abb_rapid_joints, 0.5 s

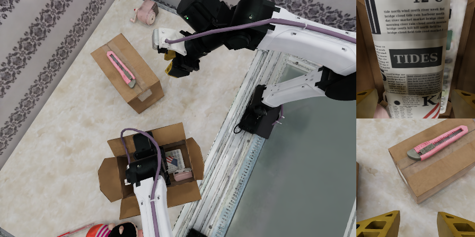R joints 7 72 73 -50 -17 -17, 326 -212 265, 59 37 -72, 52 -85 -1, 34. L joints -43 105 75 -61 2 -86, 228 66 65, -2 0 -100, 66 -75 -1, 67. Camera 171 6 767, 11 -17 -98, -89 -46 -2
T_ROB_R: MoveAbsJ [7.3,71.6,73.1,-49.6,-16.9,-17.4], vmax, fine, tool0;
T_ROB_R: g_MoveTo 34.2;
T_ROB_L: MoveAbsJ [-42.7,105.4,75.3,-60.5,1.9,-86.1], vmax, fine, tool0;
T_ROB_L: g_MoveTo 67.5;

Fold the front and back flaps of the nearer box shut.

T_ROB_R: g_MoveTo 34.8;
T_ROB_L: MoveAbsJ [-42.2,103.9,86.2,-76.6,3.9,-84.1], vmax, fine, tool0;
T_ROB_L: g_MoveTo 66.9;
